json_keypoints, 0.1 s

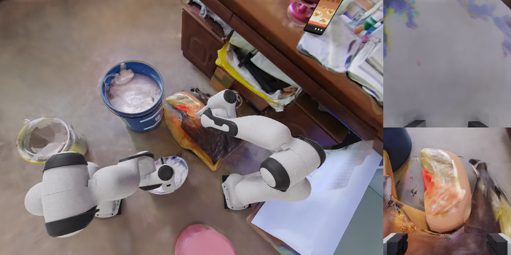R 456 -193 175, 18 19 -97, 64 -77 -3, 78. L 70 54 72, 0 1 -100, -96 -26 0, 9. Camera 33 42 1200, 28 -13 -95, -3 -99 12
{"right": {"points": [434.4, -214.9, 290.6, 425.2, -154.7, 176.2, 487.5, -230.3, 173.4]}, "left": {"points": [70.5, 53.2, 191.6, 56.3, 50.2, 71.6, 83.9, 57.7, 71.6]}}

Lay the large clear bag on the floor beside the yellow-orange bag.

{"right": {"points": [449.7, -189.3, 275.1, 438.9, -128.4, 161.2, 507.6, -198.3, 159.5]}, "left": {"points": [64.5, 49.3, 168.9, 52.7, 46.2, 48.9, 75.1, 52.3, 48.8]}}
